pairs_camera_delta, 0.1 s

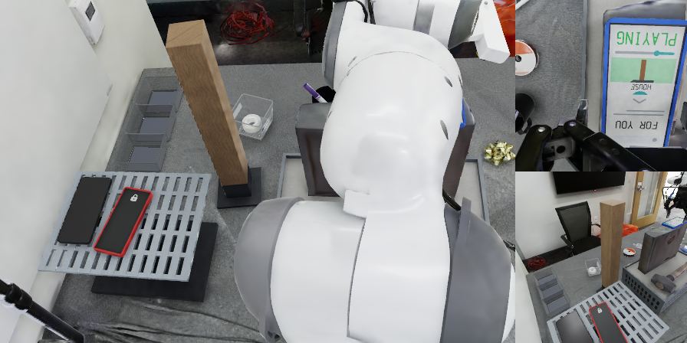R 292 -121 884, 14 58 80, -11 82 -57, 88. Camera 1066, -16 -56 -81

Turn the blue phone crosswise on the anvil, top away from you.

position x=-1 y=+8 z=+2 rotation rx=+0.6 ry=+1.0 rz=-0.3
